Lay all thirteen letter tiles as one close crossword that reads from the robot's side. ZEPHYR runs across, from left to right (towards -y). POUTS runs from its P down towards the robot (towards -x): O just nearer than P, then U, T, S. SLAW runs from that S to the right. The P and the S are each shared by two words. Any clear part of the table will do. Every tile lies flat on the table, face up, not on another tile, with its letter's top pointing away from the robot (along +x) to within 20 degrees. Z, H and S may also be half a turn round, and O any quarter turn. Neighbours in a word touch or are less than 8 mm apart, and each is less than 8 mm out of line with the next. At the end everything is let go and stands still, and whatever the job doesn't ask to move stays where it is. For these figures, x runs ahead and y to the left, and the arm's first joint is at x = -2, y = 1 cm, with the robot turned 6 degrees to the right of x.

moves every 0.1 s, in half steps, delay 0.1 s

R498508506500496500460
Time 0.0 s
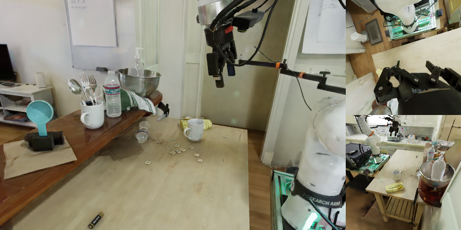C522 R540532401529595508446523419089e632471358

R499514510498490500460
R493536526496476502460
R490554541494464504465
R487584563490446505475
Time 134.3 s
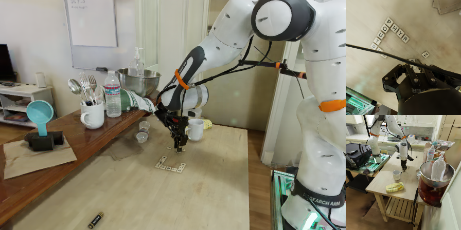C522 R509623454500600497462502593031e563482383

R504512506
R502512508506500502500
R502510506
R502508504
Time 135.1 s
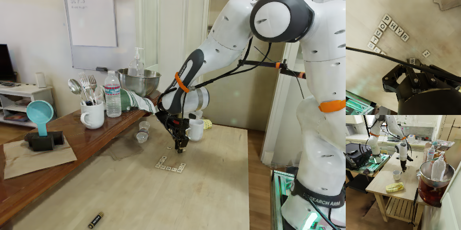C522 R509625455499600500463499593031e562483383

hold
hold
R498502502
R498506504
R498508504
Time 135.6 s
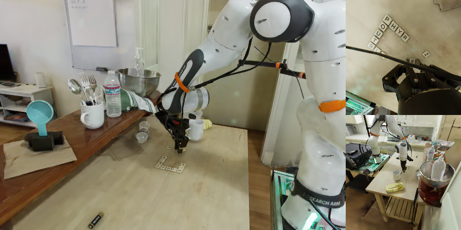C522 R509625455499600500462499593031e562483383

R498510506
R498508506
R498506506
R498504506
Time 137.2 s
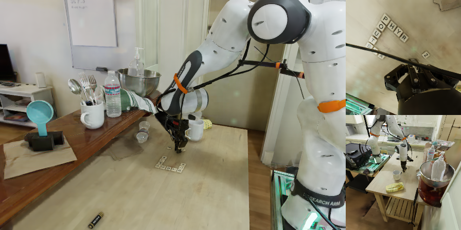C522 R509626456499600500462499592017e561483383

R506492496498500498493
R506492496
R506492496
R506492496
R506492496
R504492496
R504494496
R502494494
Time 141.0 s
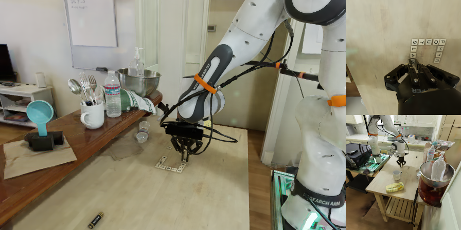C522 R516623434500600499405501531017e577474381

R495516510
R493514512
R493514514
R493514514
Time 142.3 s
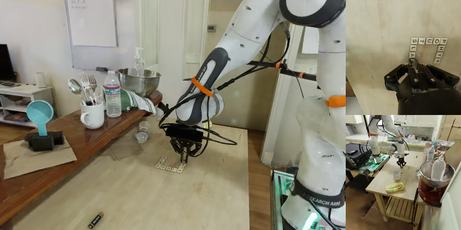C522 R515625435499600501405499530017e574475381

hold
hold
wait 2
R502500496498500500514
R502500496498500500514
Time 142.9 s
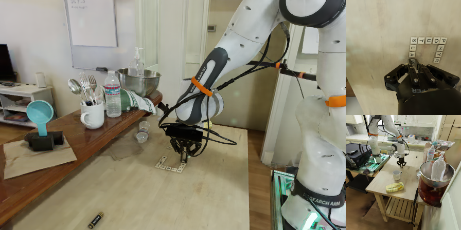C522 R515625436499600501405499530017e574475381

R502490498500500498514
R502482498
R501474512500488498500
R501466524500478498500
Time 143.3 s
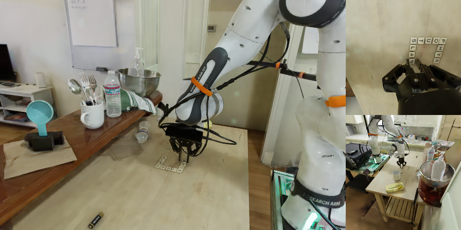C522 R515625436499600501404499528031e574475382

R501466554498448500500
R501468582498422500500
R502476604498402498500
R500486614500390498500
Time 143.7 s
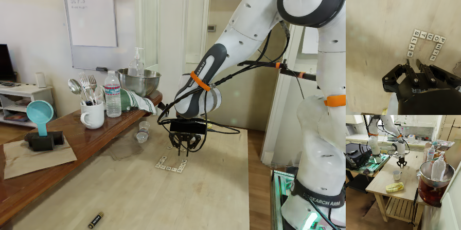C522 R514620446498600500400498495031e574476385

R497502594500388496500
R494516570502388496500
R494526536500410496500
R495528512500432496500
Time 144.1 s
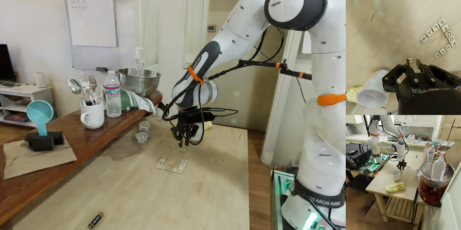C522 R515620459498600500418498443031e572478390

R496524500500460496500
R498518498500480498500
R500510498500490500500
R500506502
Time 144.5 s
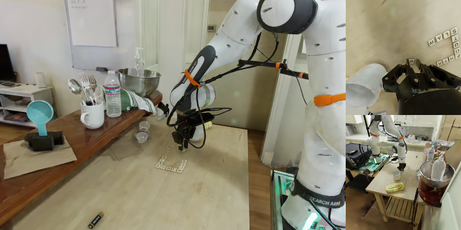C522 R515624458500600498428499430031e570480392

R502504502
R502504502
R502504502
hold
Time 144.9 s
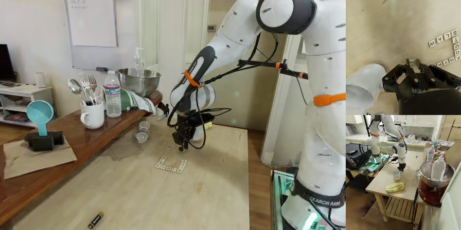C522 R515624458500600498429498429031e569480392

hold
hold
hold
hold
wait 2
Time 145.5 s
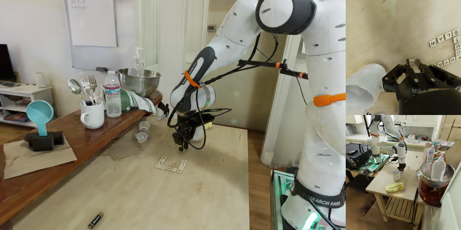C522 R515625458499600499429499429031e569480392

hold
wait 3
R498502500
R498508502
R498510504
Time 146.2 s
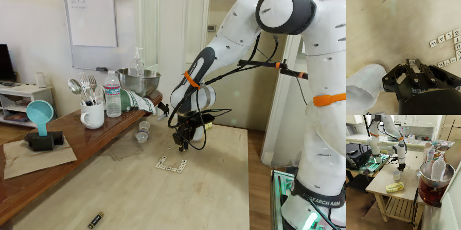C522 R515625458499600499429499429031e569480392

R498510504
R498508504
R498506504
R496504504
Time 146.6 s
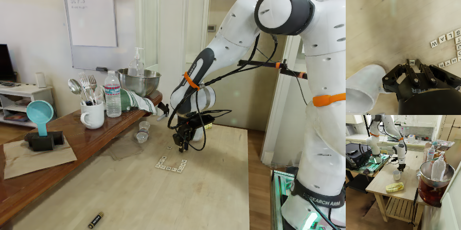C522 R515626458499600499429499429031e569480392

R496502504
R496502504
R496500504
R498500502
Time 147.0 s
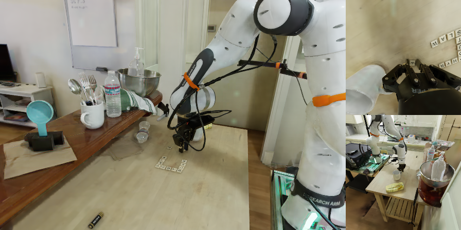C522 R515626458499600499429499429031e568481392

hold
R500498500
hold
R502498498500500498479
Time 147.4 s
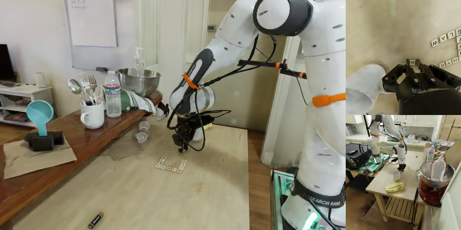C522 R515626459499600499429499429031e568481392

R502498498500500498479
R504498496500500498483
R504498496500500498493
R504498496500500498493
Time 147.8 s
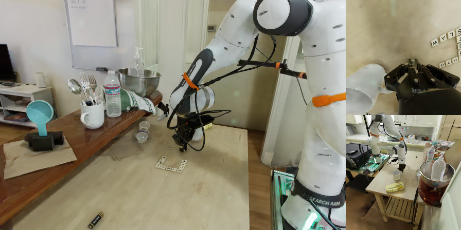C522 R515626459499600499429499429017e568481392

R504498496500500498493
R504498496
R504498496
R504498496
R504498498
R504498498
R504498498
R504498498
hold
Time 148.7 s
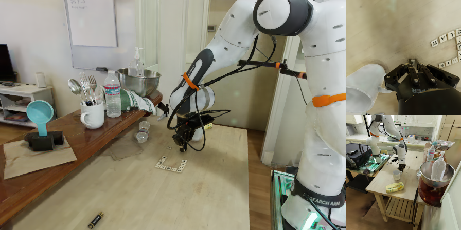C522 R515626458500600499430499429017e568481392

hold
hold
hold
hold
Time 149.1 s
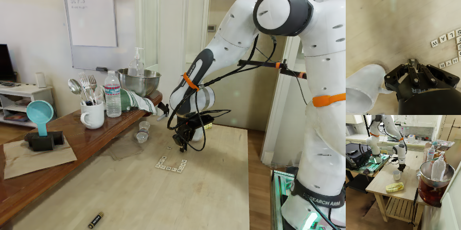C522 R515626458500600499429500429017e568481392

R500490500
R500484500
R500478498
R498474498
R487468483500508502490
R476464469500518502490
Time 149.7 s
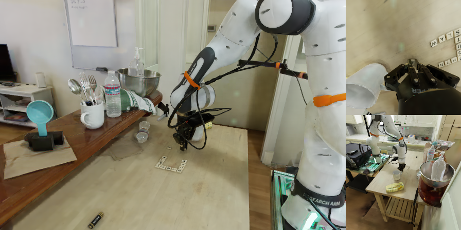C522 R515624459501600499429500430017e569480391

R448466429500540502490
R424472394500558502490
R404480363500574502490
R394488350500586502490
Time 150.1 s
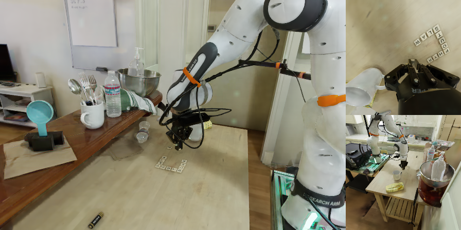C522 R505619446500600500413500451017e570478386

R396498353500592502490
R402504363500596502490
R423514402500592502490
R438524437500590502490
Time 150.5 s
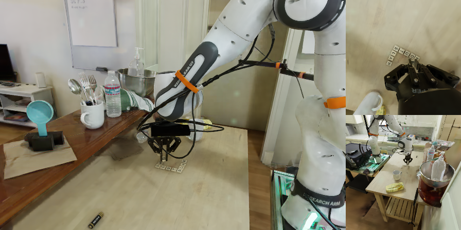C522 R490619422499600500400499496017e568478378

R461532478500570500490
R476534503500552500490
R483530515500532500490
R485524515500518502490
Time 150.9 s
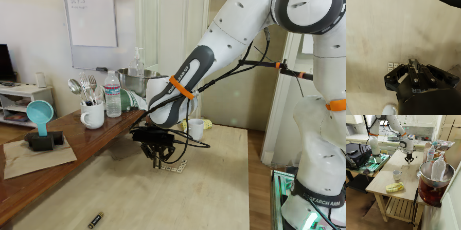C522 R488622418501600500403501526017e565479374

R483520511500510504490
R482518509500506504490
R480516509
R480516509
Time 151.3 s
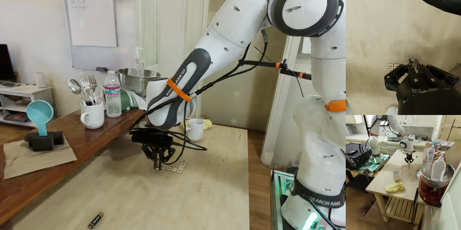C522 R488623418501600499404501529017e564480374

R480516509
R480516509
R480514509
R480512509
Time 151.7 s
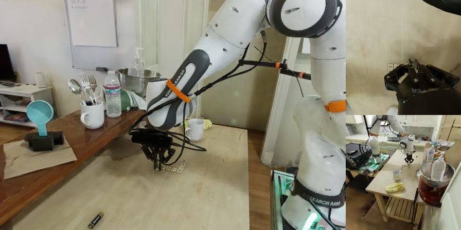C522 R488624419501600499404502529017e563481374

R480512509
R480512509
R484512507
R488510505
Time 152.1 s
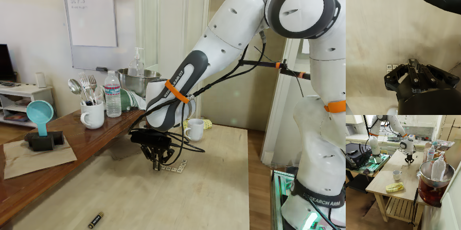C522 R487625419500600500405500531017e562482374

R494506502
hold
hold
R500496498
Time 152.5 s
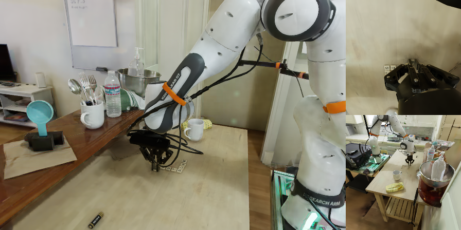C522 R486626420499600500405499530017e561483374

R502496498
R502496496
R502496496
R502496496
R502496498
R502496498
R502496498
R502496498
R502496498
R504498498
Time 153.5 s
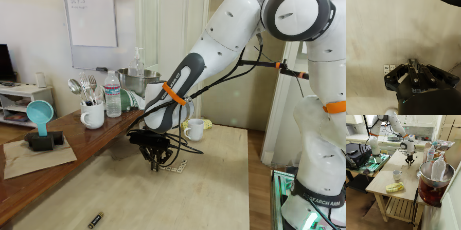C522 R485626420499600500405499530017e561483374

R504498498
R506500498
R506500498
R506500498
R504500498
hold
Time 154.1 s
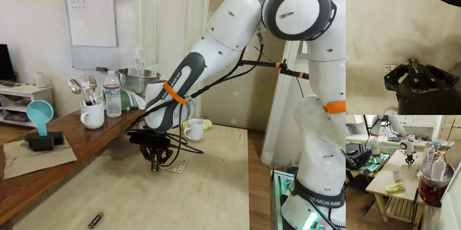C522 R486625420499600500405499530017e561482374

hold
hold
hold
R500502500502500500514
R500502500502500500514
